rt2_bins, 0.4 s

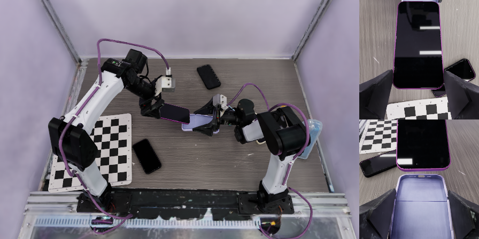R 300 -49 121, 6 100 1, 100 -6 -1, 75. L 306 90 211, -2 -66 -75, -100 -2 4, 72. Camera -175 -8 956, 50 3 -87, 1 -100 -2

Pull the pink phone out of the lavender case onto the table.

0 153 133 123 121 129 89 157 130 164 133 127 128 127 98
